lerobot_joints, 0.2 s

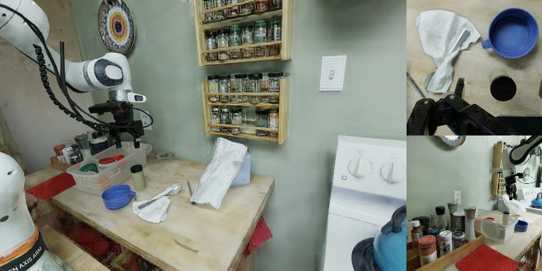R joints 4 -12 7 -138 -4 116 2, 404 62 206, -19 -11 -98, -18 98 -8, 88. Camera -55 -611 502, 78 53 -34, 54 -84 -9
{"j1.pos": 4.2, "j2.pos": -11.9, "j3.pos": 6.7, "j4.pos": -138.3, "j5.pos": -3.5, "j6.pos": 115.8, "j7.pos": 1.5, "grip.pos": 100}

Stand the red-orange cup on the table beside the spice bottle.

{"j1.pos": 6.1, "j2.pos": -7.0, "j3.pos": 9.0, "j4.pos": -134.6, "j5.pos": -1.7, "j6.pos": 119.0, "j7.pos": 6.1, "grip.pos": 100}
